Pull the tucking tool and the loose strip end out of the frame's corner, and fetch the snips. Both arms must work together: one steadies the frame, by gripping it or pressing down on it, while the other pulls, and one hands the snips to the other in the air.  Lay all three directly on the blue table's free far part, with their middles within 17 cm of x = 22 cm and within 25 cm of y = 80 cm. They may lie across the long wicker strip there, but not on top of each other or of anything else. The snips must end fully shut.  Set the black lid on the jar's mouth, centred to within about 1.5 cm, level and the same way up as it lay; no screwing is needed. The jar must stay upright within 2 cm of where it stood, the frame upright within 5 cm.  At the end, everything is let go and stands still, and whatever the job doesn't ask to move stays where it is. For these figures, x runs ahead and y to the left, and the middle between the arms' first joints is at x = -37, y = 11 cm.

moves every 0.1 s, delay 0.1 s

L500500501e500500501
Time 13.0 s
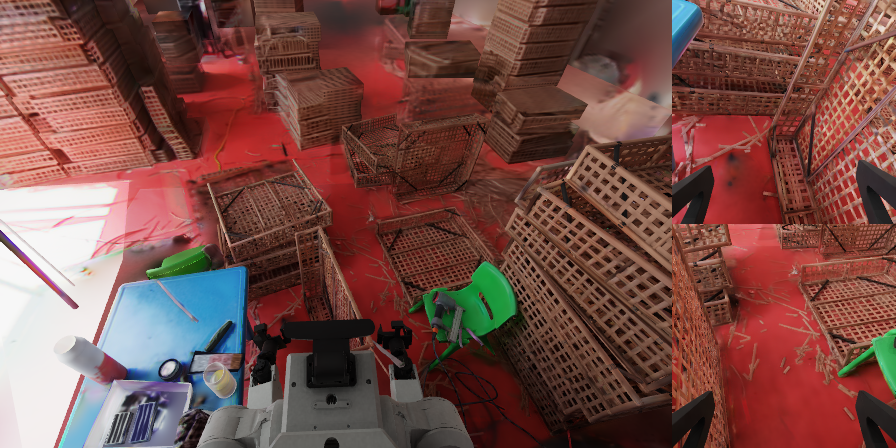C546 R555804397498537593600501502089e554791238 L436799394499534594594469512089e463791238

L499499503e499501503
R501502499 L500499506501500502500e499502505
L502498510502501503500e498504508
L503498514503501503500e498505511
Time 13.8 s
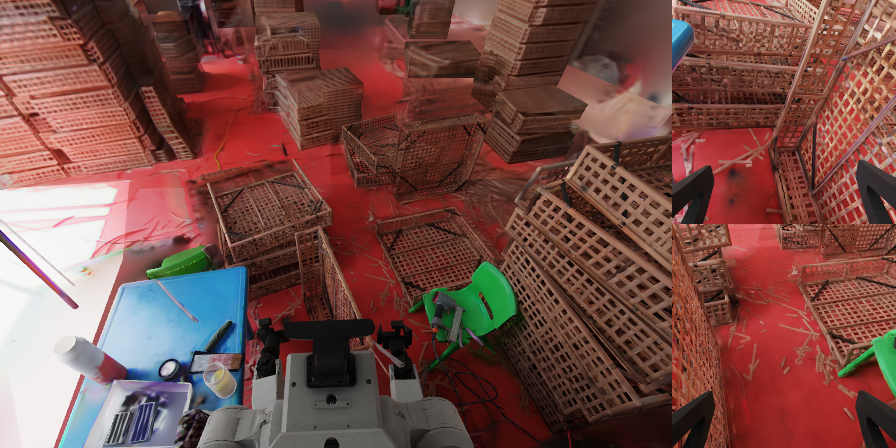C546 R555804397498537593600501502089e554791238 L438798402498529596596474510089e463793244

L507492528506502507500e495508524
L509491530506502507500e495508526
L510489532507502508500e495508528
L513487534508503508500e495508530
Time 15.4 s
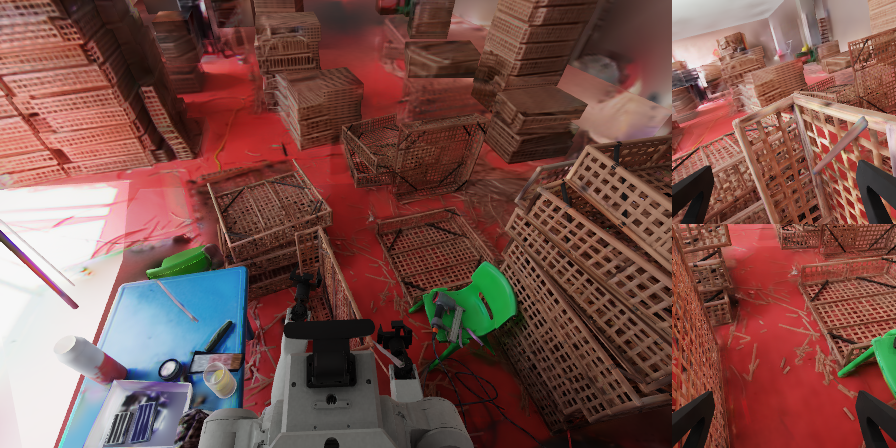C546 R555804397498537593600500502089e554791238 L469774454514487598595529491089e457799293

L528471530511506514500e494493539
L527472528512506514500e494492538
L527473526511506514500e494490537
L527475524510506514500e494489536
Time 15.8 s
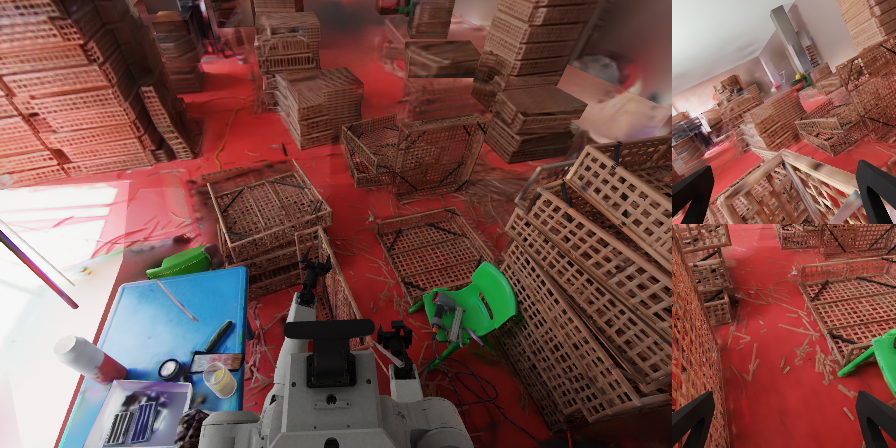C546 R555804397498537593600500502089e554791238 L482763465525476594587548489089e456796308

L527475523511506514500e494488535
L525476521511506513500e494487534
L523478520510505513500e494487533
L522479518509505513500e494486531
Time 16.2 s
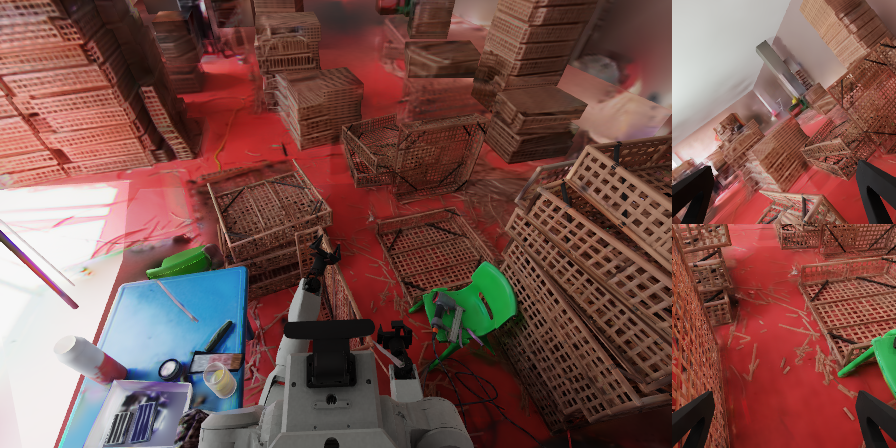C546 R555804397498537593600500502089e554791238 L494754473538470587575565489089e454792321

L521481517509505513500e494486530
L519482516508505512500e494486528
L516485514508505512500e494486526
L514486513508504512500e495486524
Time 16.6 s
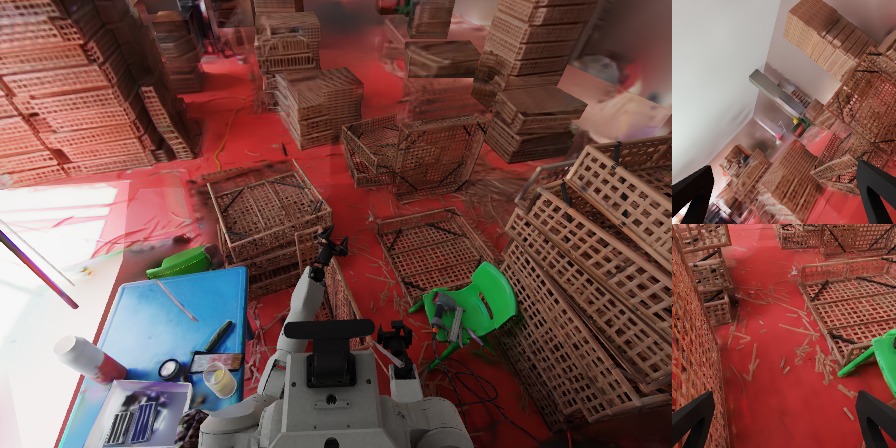C546 R555804397498537593600500502089e554791238 L504747479550468581562578492089e453786331

L512488512506504511500e495487522
L512490511505504510500e495487520
L510490510506503509500e495488518
L507492509505503508500e495489516
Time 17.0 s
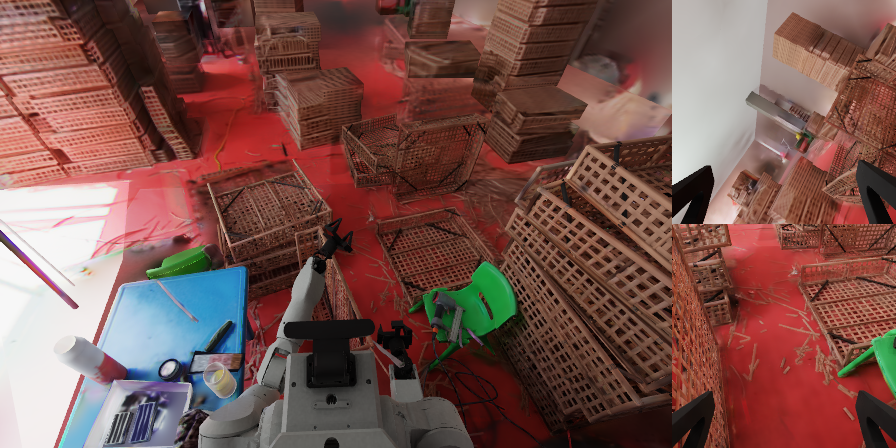C546 R555804397498537593600500502089e554791238 L511743483559470575550587495089e452782339

L505494508504502507500e496490513
L502495507503502506500e496492511
L501497505503502505500e496494509
L500498504502501504500e496495506
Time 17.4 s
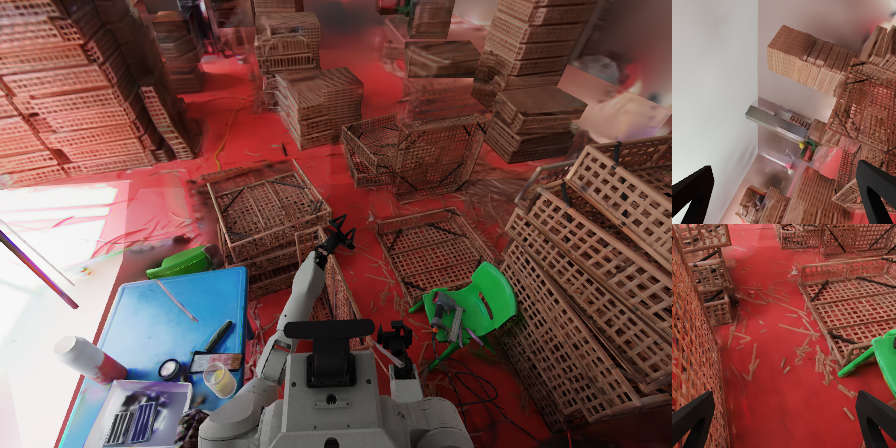C546 R555804397498537593600500502089e554791238 L515740486564472571542591498089e451778344

L498500503501500503500e497497504
L497500502e497499502
L496501502
L496501502
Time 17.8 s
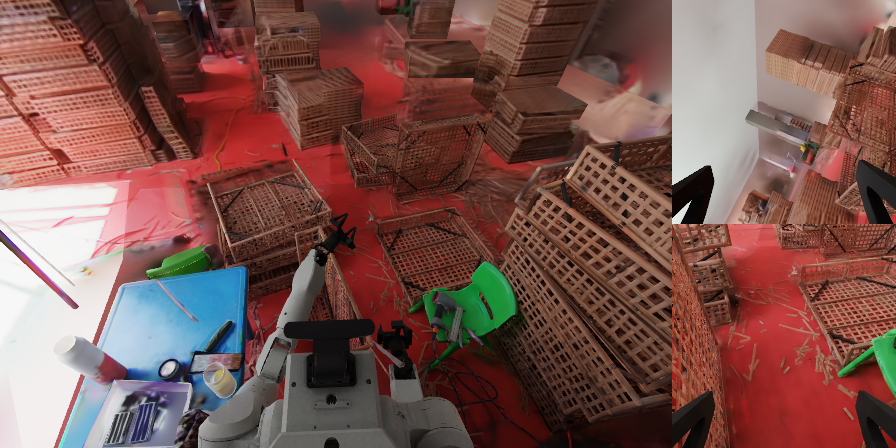C546 R555804397498537593600500502089e554791238 L516740486565472571540592499089e451777345

L496501502
L496501501
L496501501
L498501501
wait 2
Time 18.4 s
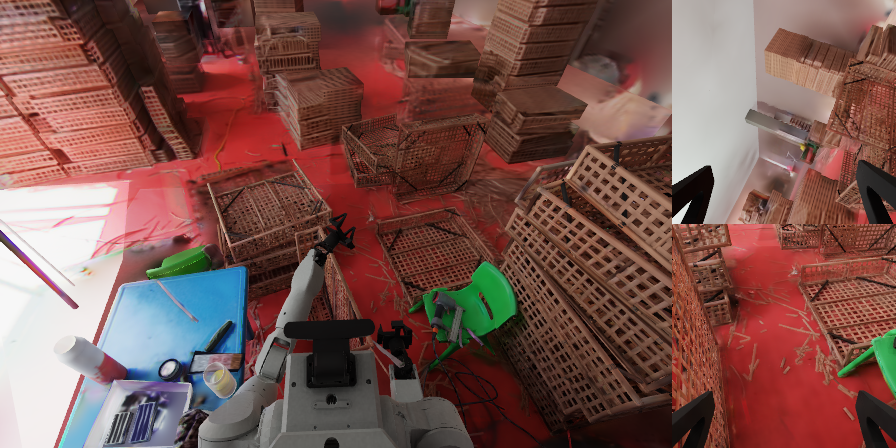C546 R555804397498537593600500502089e554791238 L515740487565473571539592499089e450777346

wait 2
R509503499
R518506499
R533511498
R542515497
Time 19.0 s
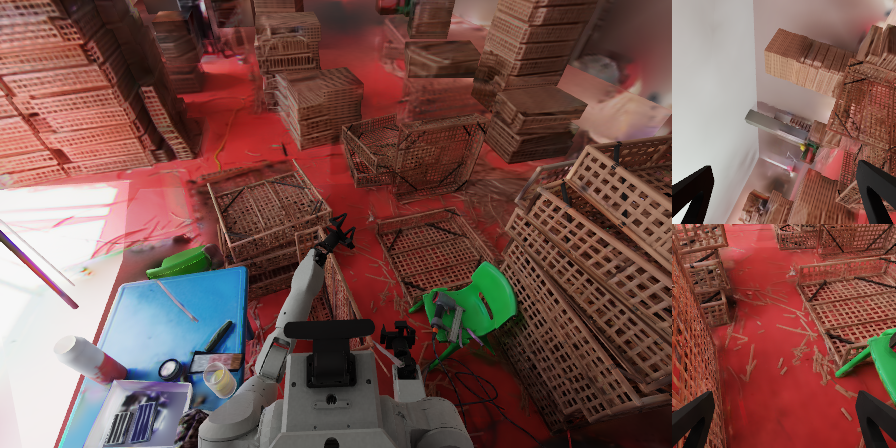C546 R560805397498537593600501502089e556791238 L515740487565473571539592499089e450777346

R553519496498500499500
R558521496497499499500
R560523496494498498494e543496504
R560524496492497498494
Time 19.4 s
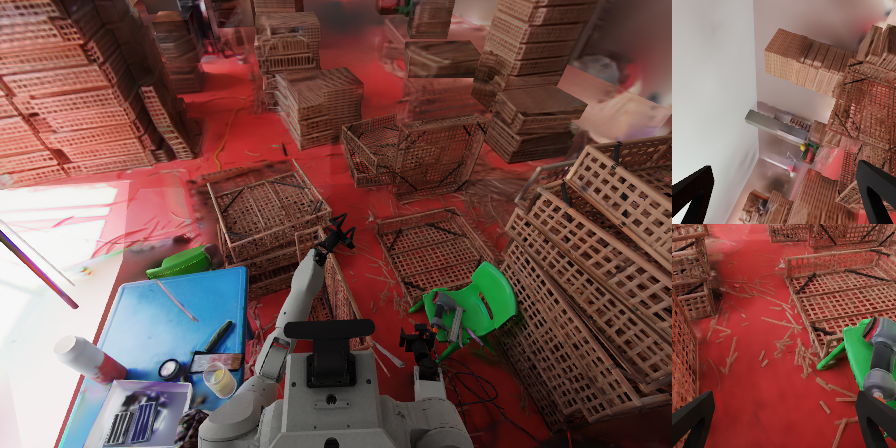C546 R581813396497540592600501502088e566791239 L515740487565473571539592499089e450777346

R559524497490496498491
R561524498489496497494
R560524499489496497491
R560522500490496498494
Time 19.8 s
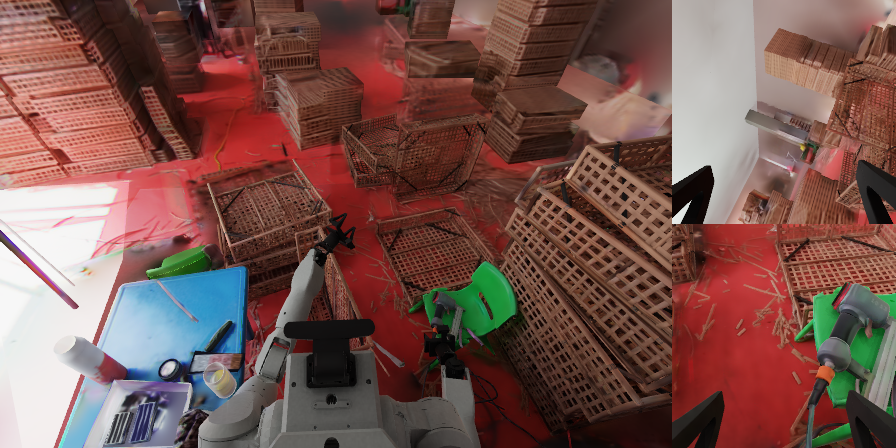C546 R605823395494552585600499508076e584788243 L515740487565473571539592499089e450777346

R562522499490496498491
R562523498489496497494
R563522499489496497491
R563521500490497498494
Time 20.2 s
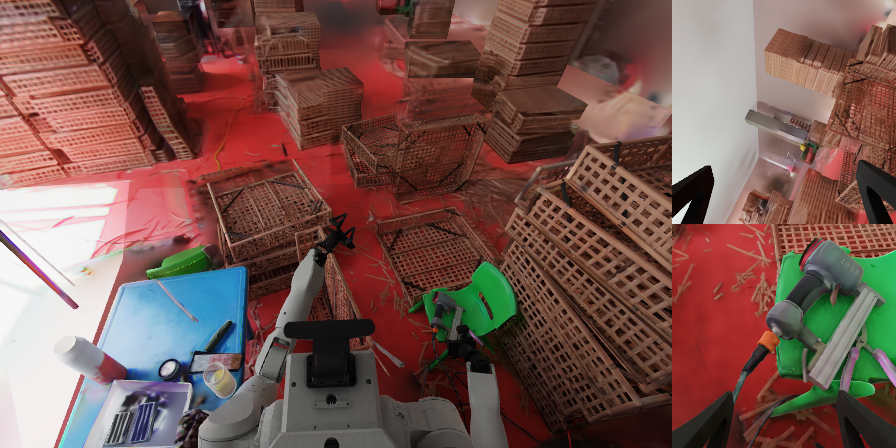C546 R628834394490564576599498514064e602783250 L515740487565473571539592499089e450777346

R563520500490497498491
R562519500490496497495
R556517500491496497493
R551513502492497497500
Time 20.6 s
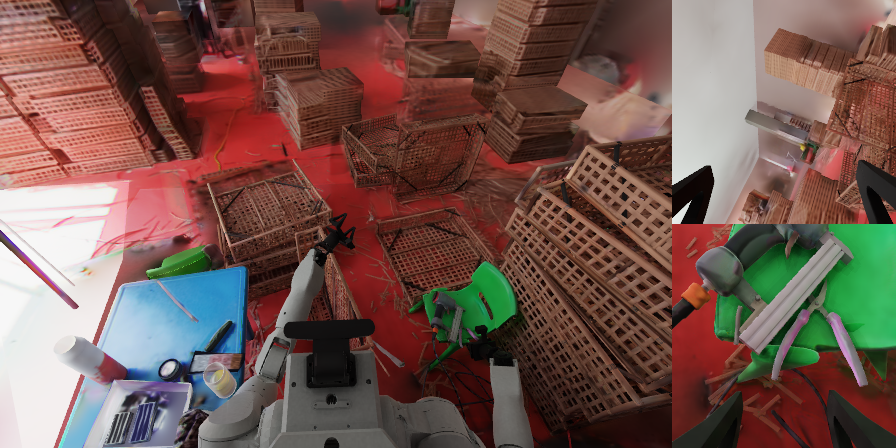C546 R652843393488575565598498519052e617776261 L515740487565473571539592499089e450777346

R541510502494498498495
R533508503496498498500
R521506502497499499500
R514504501
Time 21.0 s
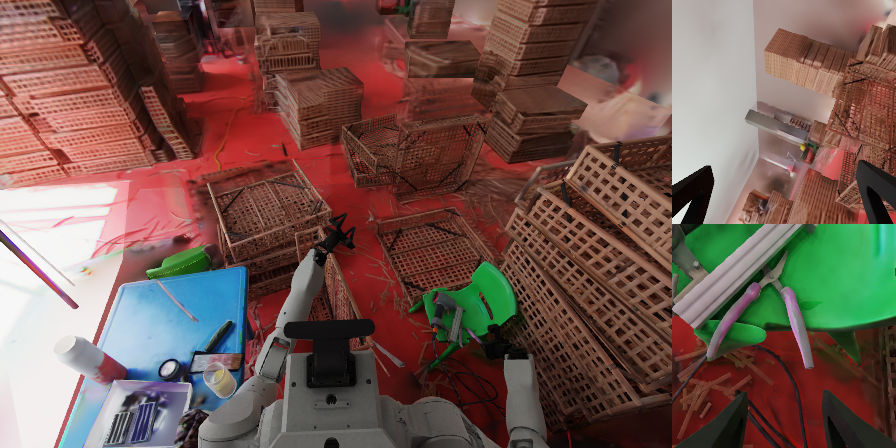C546 R667848394489581558597497523047e625771270 L515740487565473571539592499089e450777346

R507502501
R502500502
hold
hold
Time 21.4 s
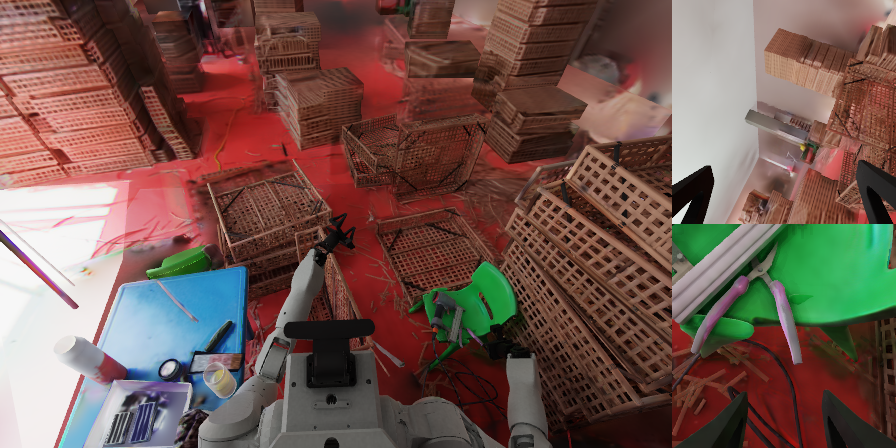C546 R670849394489581557597497523047e626771273 L515740487565473571539592499089e450777346

hold
R501508505500497502500
R502516508500496503500
R506521513500496503500
R507513514501496503500
R509511516502496503500
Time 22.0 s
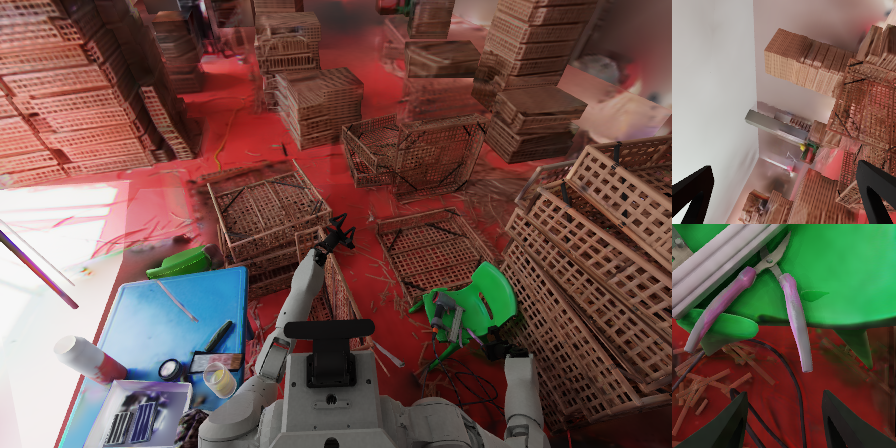C546 R669857396481581556596502529047e625772281 L515740487565473571539592499089e450777346

R508510514502497503500
R507514515501498502500
R503510511
R501510514501498502500
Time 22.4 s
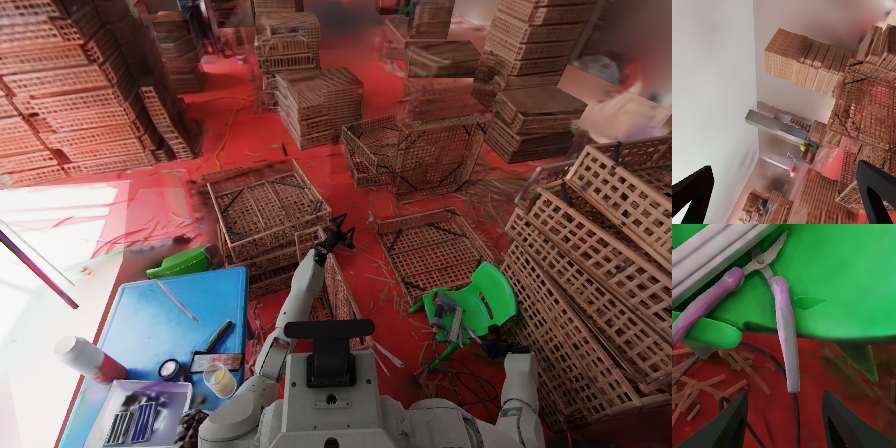C546 R672862401476580555594505533047e625772293 L515740487565473571539592499089e450777346

R499508511501498502500
R499514511
R495513515
R494511514
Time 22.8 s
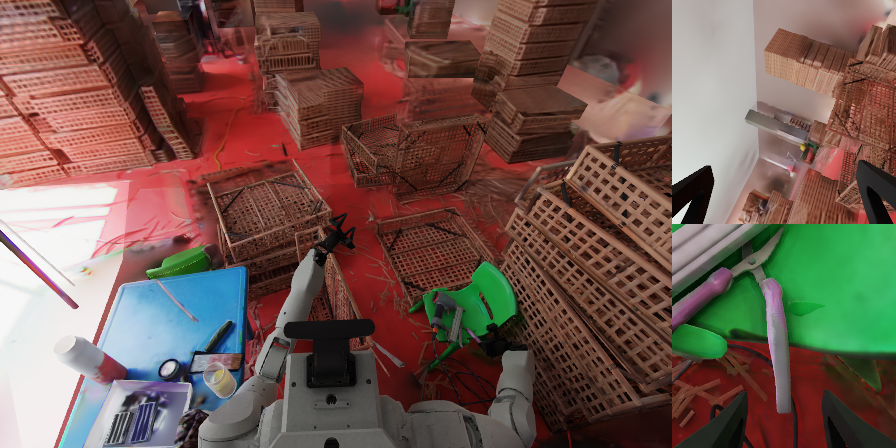C546 R672867404474579555593506535047e622772302 L515740487565473571539592499089e450777346

R495508511
R498504506500500500460
R500502502500500500460
R501500500500500500469
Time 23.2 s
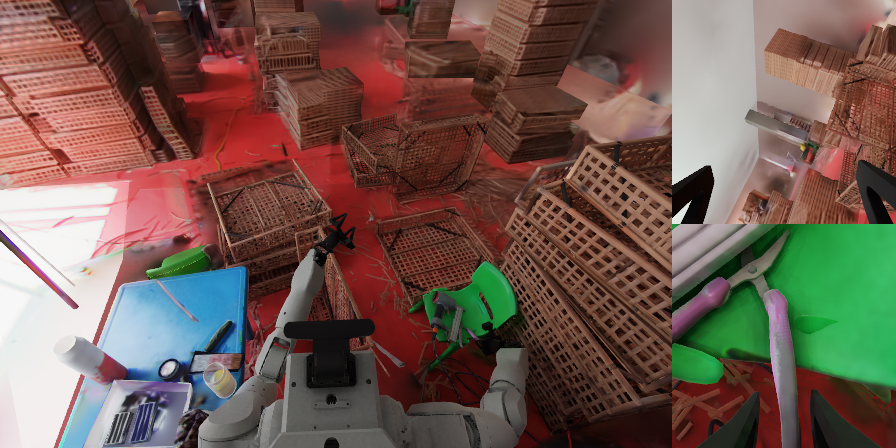C546 R669870407473579555593507536022e619773308 L515740487565473571539592499089e450777346

R501500500500500500489
R500500500500500500489
R500499500500500500489
hold
hold
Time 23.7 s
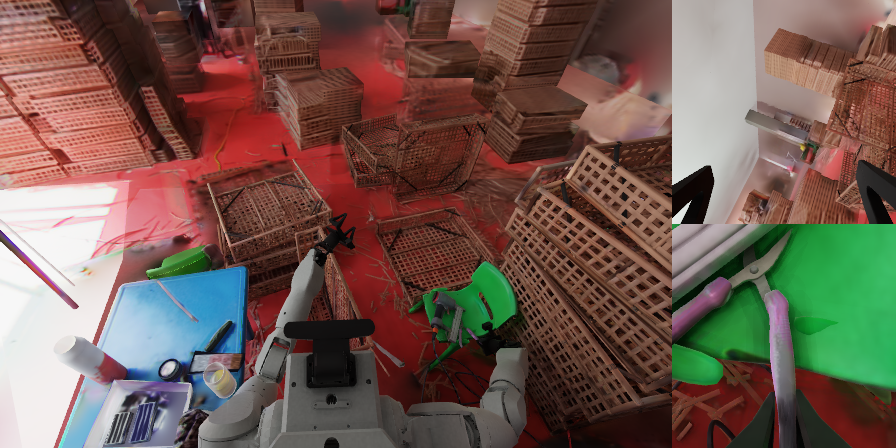C546 R669870407473579555593507536012e619773309 L515740487565473571539592499089e450777346

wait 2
R505498493 L503499499501501501500
R509496485 L507499499503502502500
R513496477 L512499498505503503500
R514497473 L514499498505504504500
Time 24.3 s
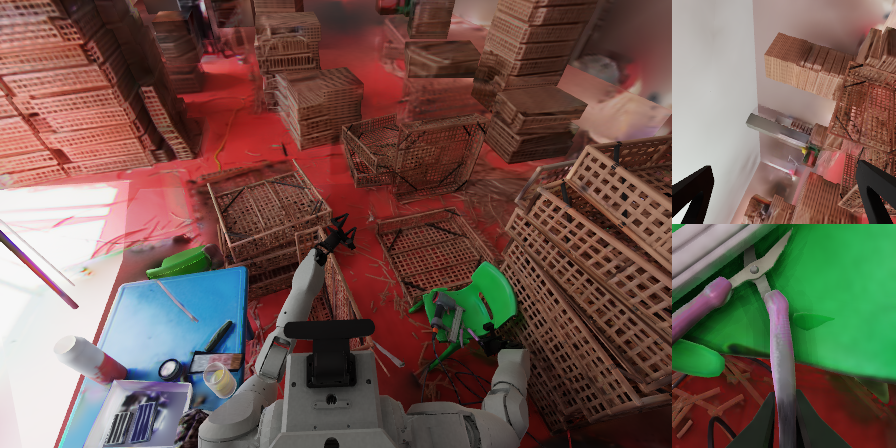C546 R671869405473579556593507536012e621773306 L517740486567472569537593501089e450776347

R513493473 L518498498506505505500e492490512
R510487475 L520497498508505506500e492487515
R506477482 L522496499510506508500
R503474488 L511496501506503504500
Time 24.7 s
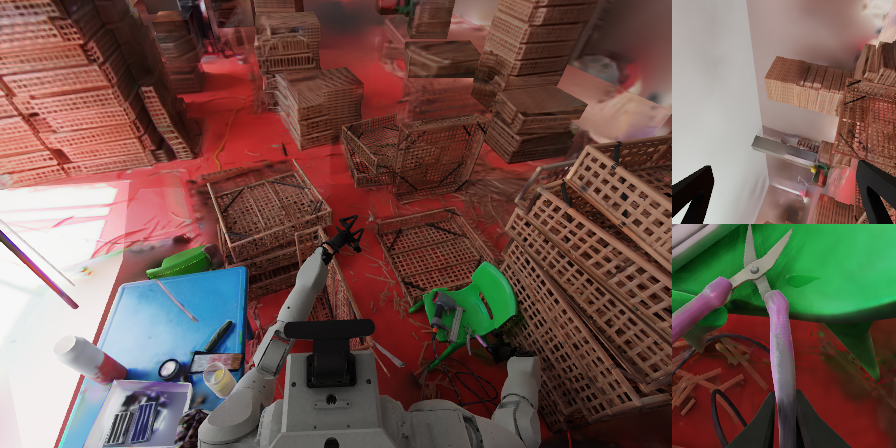C546 R675865397473579556593507535012e625771296 L526741485574472560530595507089e448773351

R500468491 L515496501506504505500
R499473493 L512498499504503503500
R488463496502499505490 L520501497506505506500
R488475495501499506490 L512497498505503503500
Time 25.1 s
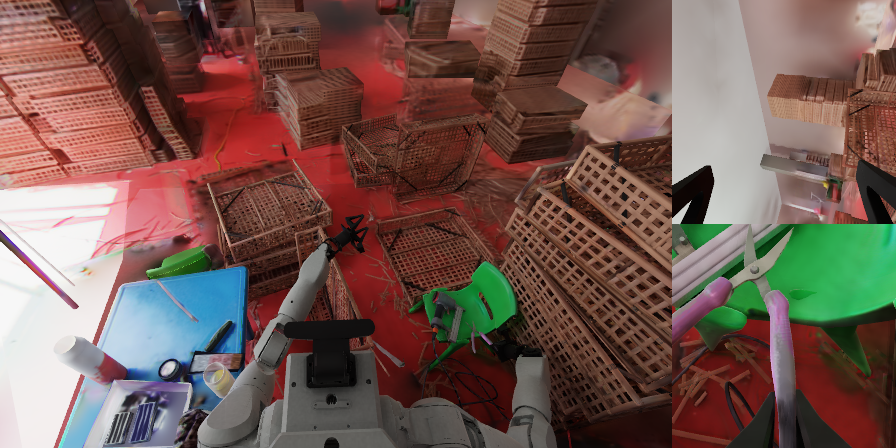C546 R675852395472578556593508535012e629768284 L531740485579472554524596514089e448769355

R478466495502498508490 L519498497507505506500
R463464502504498515490 L523497494510507506500e497481517
R443458508507496523490 L528498491512509509500e496477520
R440466510507497525490 L520496491512508510500
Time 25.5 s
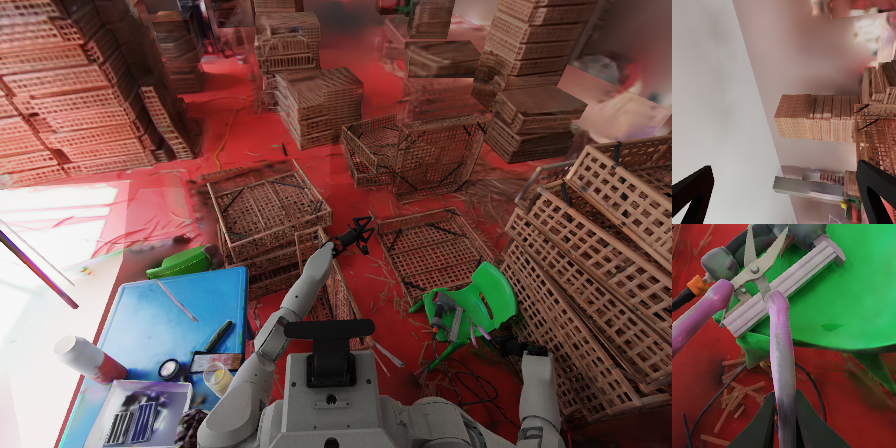C546 R665836395458569559590521538012e631767276 L541741482586474544518596523089e448764359

R437470510507497526490 L511495492512507508500
R439469510507497525490 L507498488512507508500
R441468511507498525490 L506504485512508509500
R442465513508498525490 L503505481512508509495
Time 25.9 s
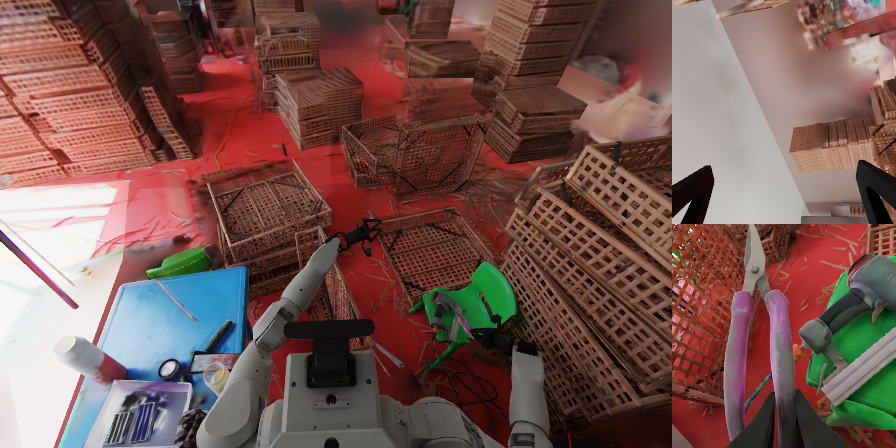C546 R641822399435545561575548545012e624772274 L548739476593478529510592538089e446757364

R441465514508497525490 L500505480512508509495
R441463518508497524490 L494505479511507509494e472490507
R442460521508498523490 L492503477512508509500e468489506
R443459523508498521490 L488500477513507508500
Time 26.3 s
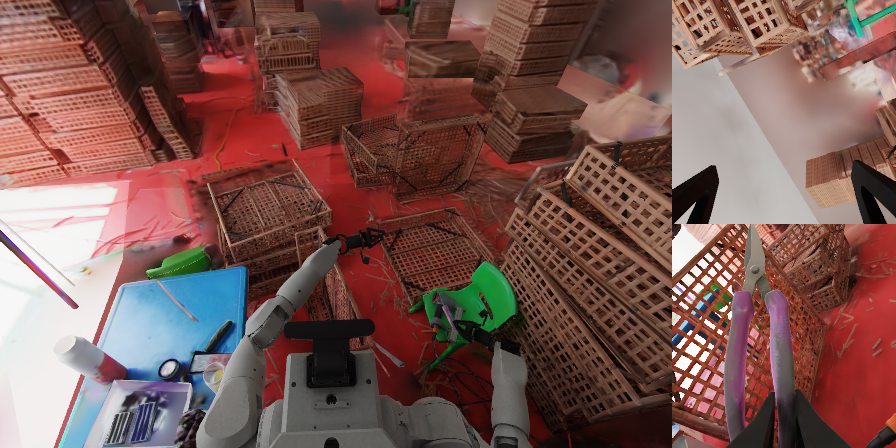C546 R618808403423515561554566552012e614781274 L550744466598488514503586550082e439755366

R443460524508498520490 L488500478513507508500
R445461527507498519490 L490503477511507507495
R446460528507498519490 L492507477511507508495
R447459531506498518490 L493503478510506507495e476487504
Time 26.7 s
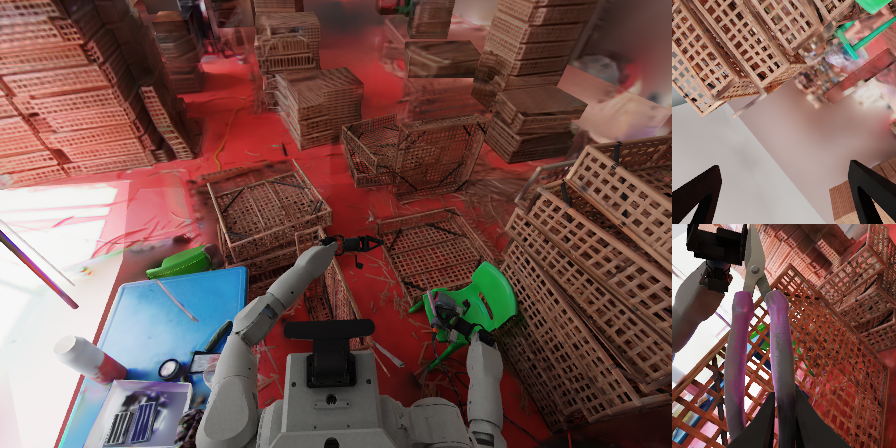C546 R596793412421489560534574559012e600789279 L547746456600499502499577564078e429752367

R448458532506498517490e469513526 L493503481510506507500e477486505
R449458532507498516490e471510527 L492498486509505505500
R450459531506498515490 L493497488508504504500
R460459530506499514490 L494499488506504503500
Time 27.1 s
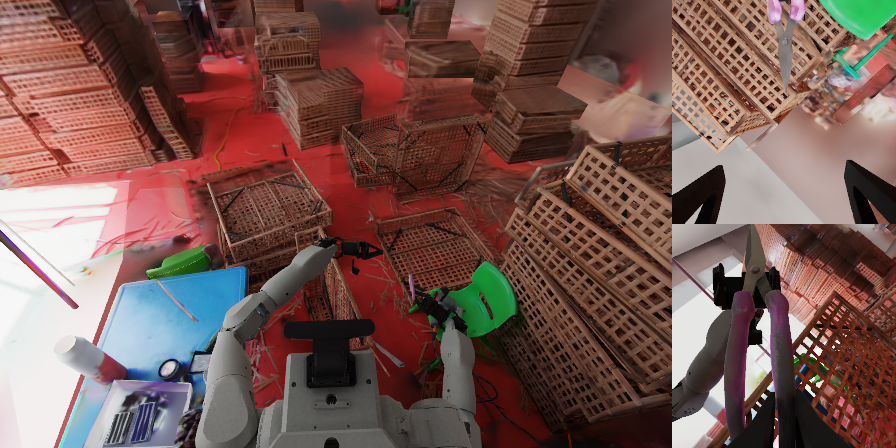C546 R575779423424468556515576563012e587795288 L545747448599509494498569573075e422748368

R459462527506498513490e472505527 L496503487505504504500
R465472522504499510490e483502520 L497502491505502503500e489490503
R474478517503499508490 L497502493504502502500e489489503
R488482511503500506490 L497499496503502501500
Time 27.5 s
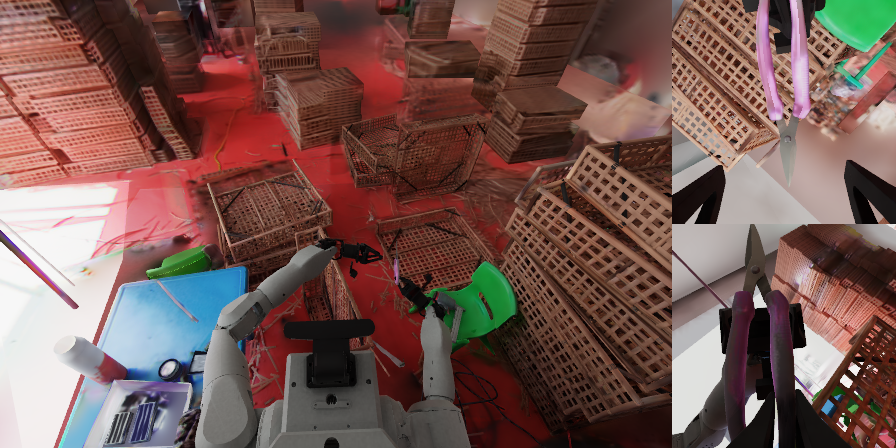C546 R559767432429454553501574567012e576797297 L544750443598515490499564577075e418746368

R490486509502500504490 L497495499
R494493504e503499503 L498497499
R497497501e506499499
hold
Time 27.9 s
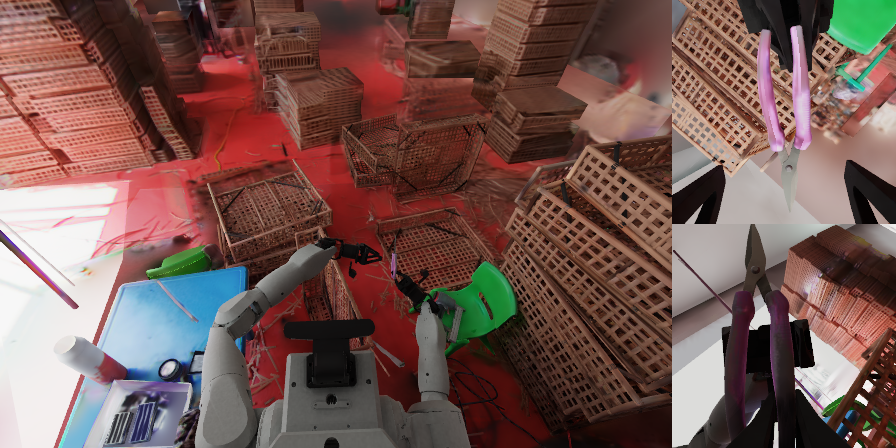C546 R555763435431449552498573568012e574797300 L544748442598515489499562578075e417744369

R505498500
R502499500
hold
hold
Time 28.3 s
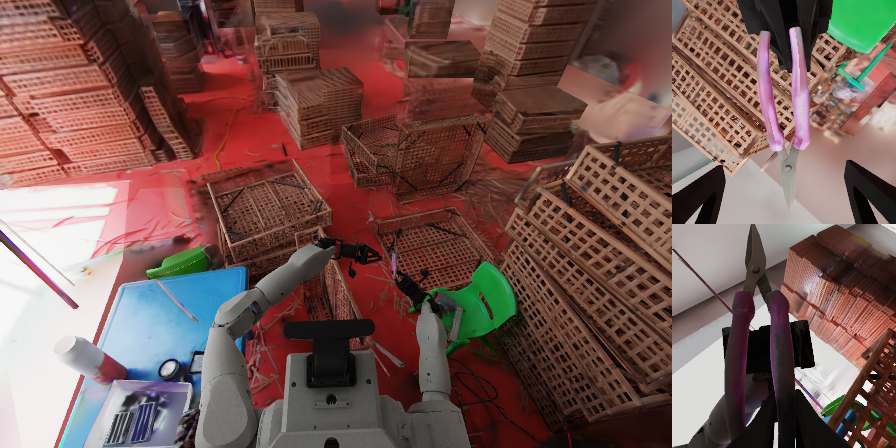C546 R556762435431449552498573568012e575797300 L544748442598515489499562578075e416744369

hold
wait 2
L509501499500499503500
L517502499500498505500
L527503496499498505500
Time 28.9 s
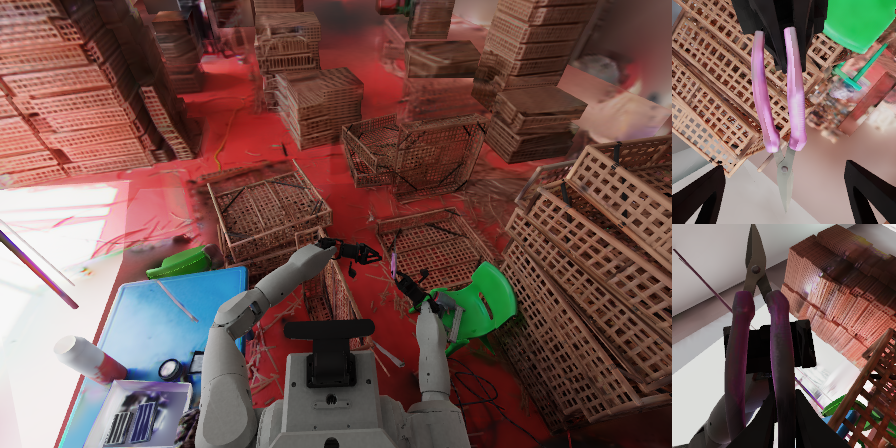C546 R556762435431449552498573569012e575797300 L544749443598518491496562579075e417744369

L536501493499499505500
L535501492
L530501493
L520503496e512495505
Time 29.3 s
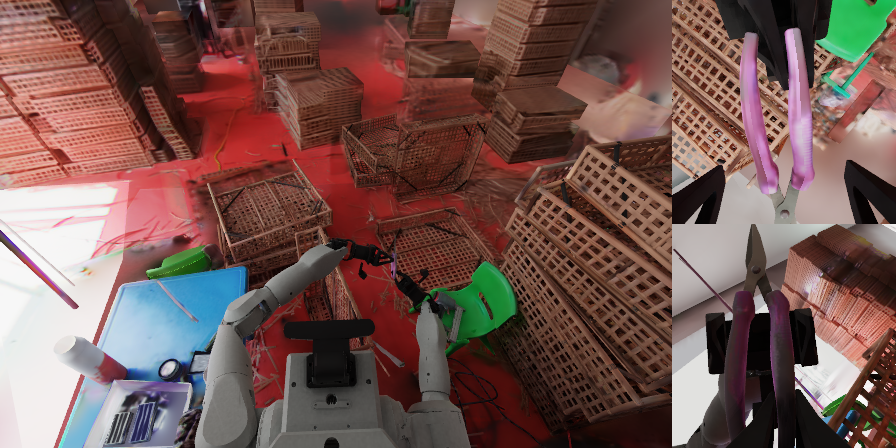C546 R556762435431449552498573569012e575797300 L556750441597523492492562578075e424744371

L514504498e507494504
L506501501500499501460
L503496503500499500460
L502496500500500499460
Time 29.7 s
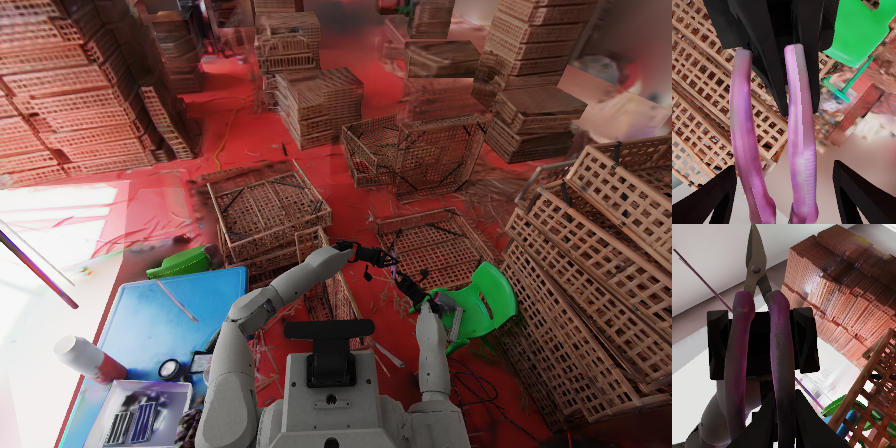C546 R556762435431449552498573569012e575797300 L560753440597524492491562578051e427743372

L502498500500500500460
L502498500500500500460
L502498500500500500460
L502498500
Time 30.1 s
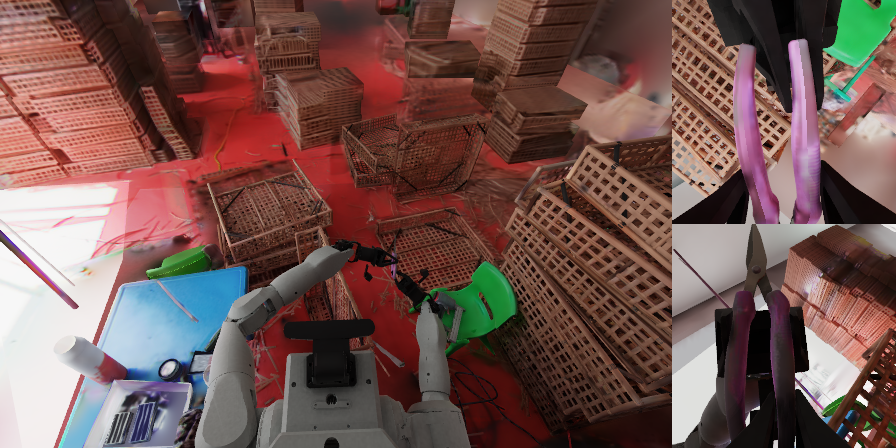C546 R556762435432449552498573569012e575797300 L560752440597524492491562578042e427743372

L502498500
L501498500
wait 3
R499501501500500500514
R499501502500500500510
R499502501500500500508
Re506499499
R502500501e509498499 L489498501
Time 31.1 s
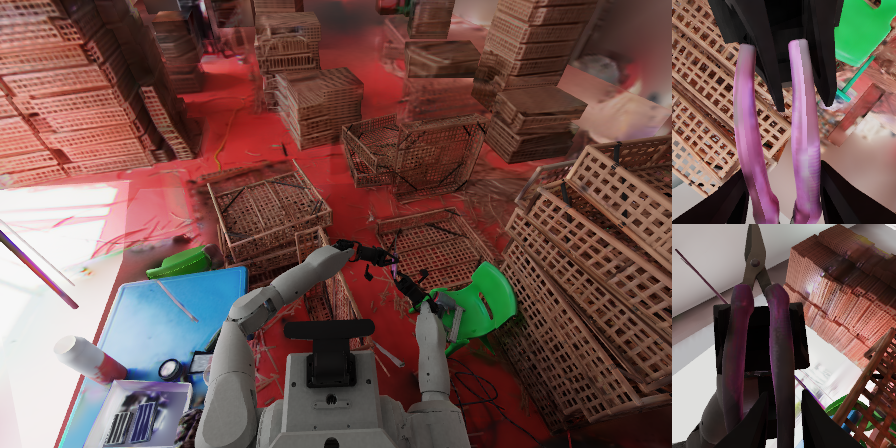C546 R555762435431448551497572569021e575797300 L561752441597524492491562578042e427742372

R503501501 L479496503
R504500501 L459495506498497501490
L443493508495494502490
R497497498498500497500e514497494 L430497508489488503490e438498483
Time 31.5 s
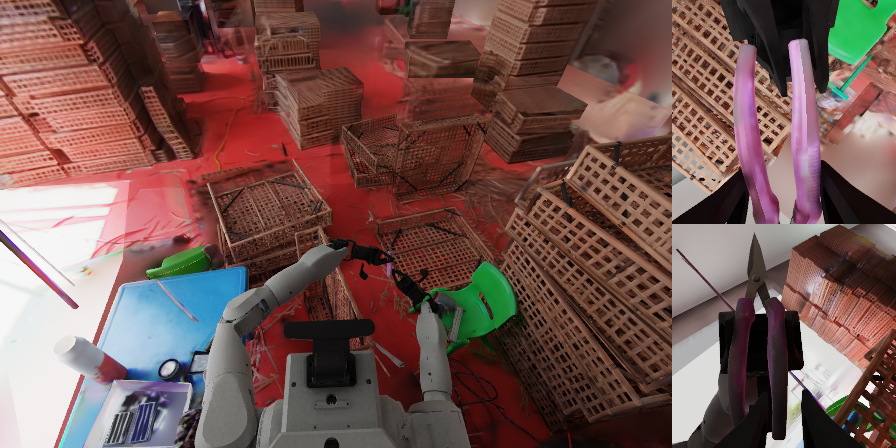C546 R556762435432448551497572569021e577797300 L553749441597524494489563576042e420742370

R496493496497500494500e520496491 L425504508484482505490e433500476
R494485491495500489500 L421505504481480506490e432501470
R494481489493500486500 L417506501479479506490e432499465
R488477485492499483507e533490485 L412505501478478507490e431493463
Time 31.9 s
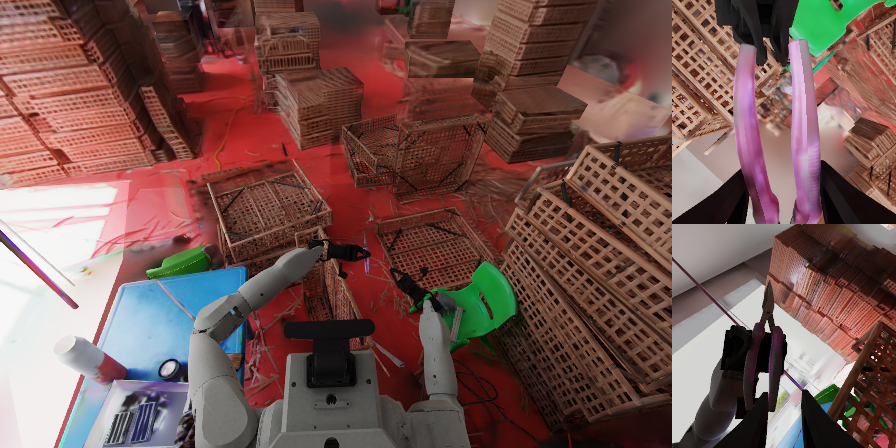C546 R554759434427460555507576564021e583795298 L529748444595528510471576559042e400741363

R486475484492499482507e542486487 L408505502477476507490e432487462
R487475483491499479508 L406503503477475507490e434482460
R489473483491499480505 L404501503477474507490e438479460
R487474485492499481506e536482504 L402502502477474507490e442476459
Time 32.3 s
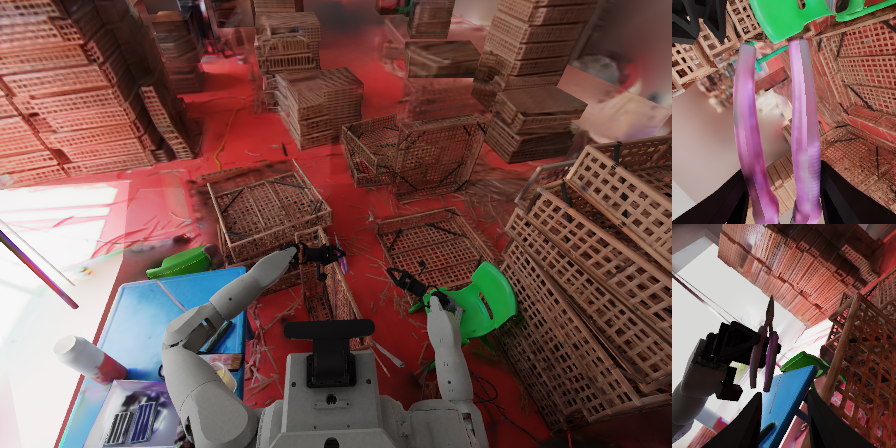C546 R550750429420489559529579554030e596791294 L502749445588539526454585528042e381738351

R481476486492498482500e541477509 L402503502476474507490e447475460
R479481489490498479506e545473518 L403505502477474507490e453475461
R482480494492499478505 L406507502478475507490e460477464
R472489502493498480508 L412509503480477507490e467480467
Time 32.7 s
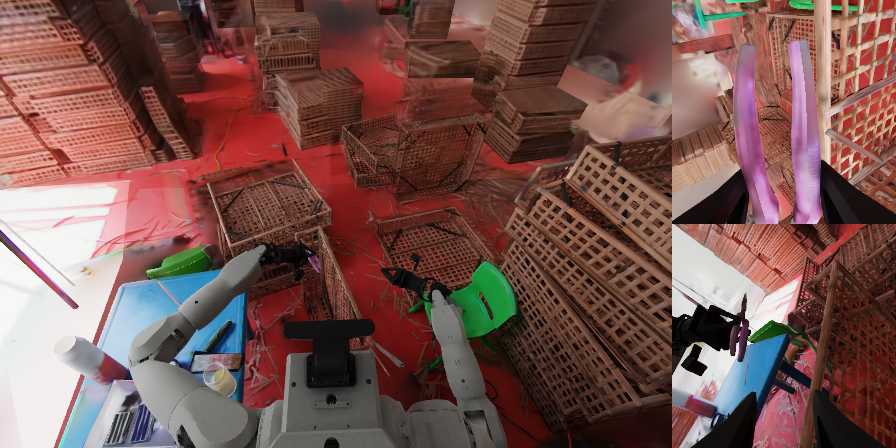C546 R544745425421519559550575543037e607784299 L471750444575555537446583486042e365731339

R464503509492498481506e526471542 L420511503482479506490
R458519518492498483509e520472545 L428515502483480505490
R461528528493500483507e509475550 L431518501484481504490
R462535537494502484508e493484552 L430522501484481505490
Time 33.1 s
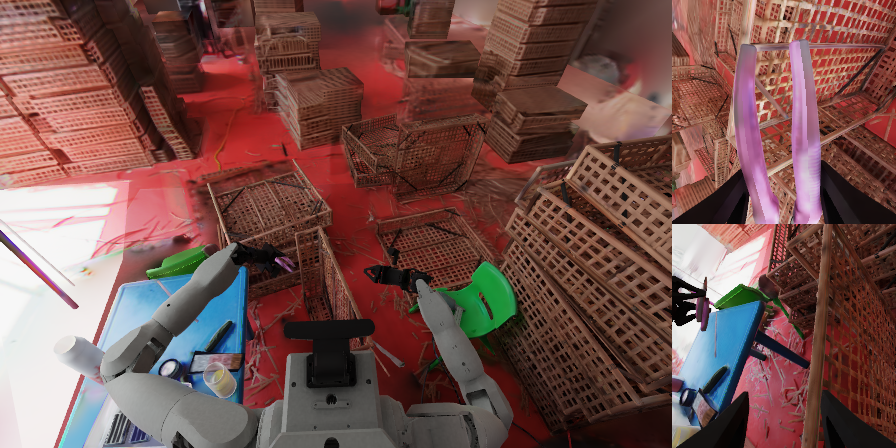C546 R529749426427543553565566538047e612777313 L441755444559571540450570450042e355725328

R453540538494500487506e481490552 L428525501483481505490
R453541535495499488507e478492548 L428528501483481505490
R458537536496500490500e477491545 L432529499484481505490
R468526530497501492500e483489538 L434531499485482505490
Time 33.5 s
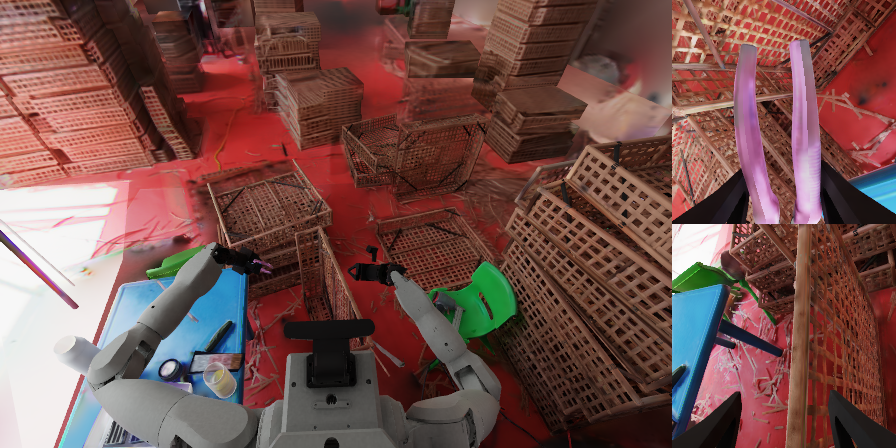C546 R514765437435558549576556533056e608773328 L414765444544583535463552423042e352722323

R477517524498501494500 L435533498485483505490
R486507516500500497500 L435536498484482505490
R492504511500500498500e505485515 L436537498484482505490e505510503
R496505504e516479512 L437536498485482504490e507512507
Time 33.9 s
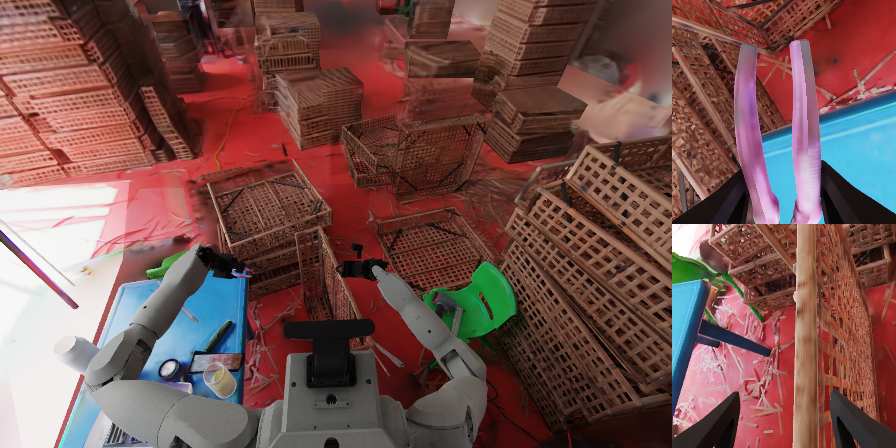C546 R503772444440564548580551532057e602771338 L388777442531592525482531407042e352722323

R503499503 L442539498485483504490
R510493507 L445542496484484504490
R505496504e514484506 L448540499486485504490
R501501500e516482506 L466540501491490502490
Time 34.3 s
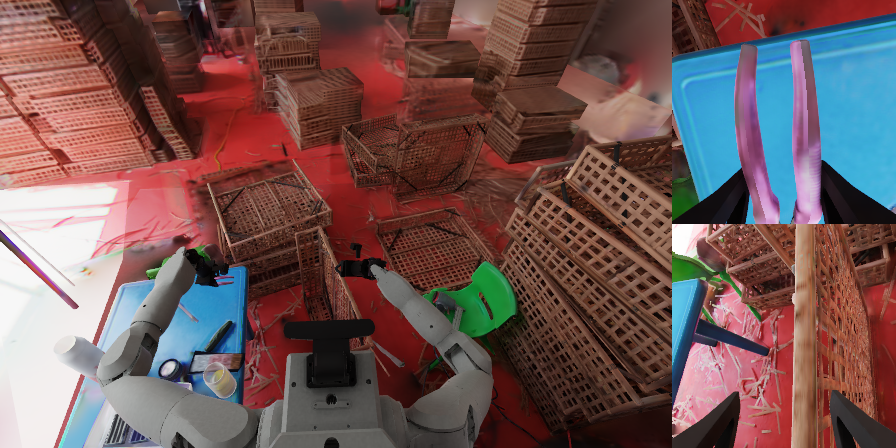C546 R503773445440564548580551532057e606766341 L364792440522597510505509401042e355726327

R502499500 L481541501495494501490
R506495505 L495540499497499501490
L501539499
R497506497e513484505 L504530497
